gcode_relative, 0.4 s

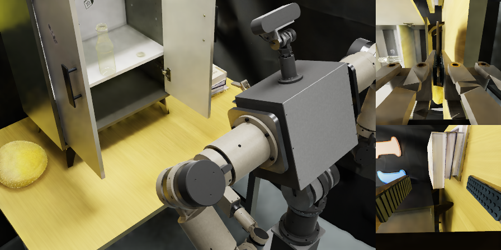R 563 -233 120, 98 -2 -17, -17 0 -99, 76. L 357 126 41, 99 -16 0, 0 0 -100, 3. Base. Camera -450 935 1248, 56 -51 -65, -67 -74 0

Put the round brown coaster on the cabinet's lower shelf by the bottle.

T1 G91 G1 X0.1 Y0.3 Z-0.2
T2 G91 G1 X83.7 Y26.2 Z38.1 A2.1 B-1.6 C7.3 S0.0
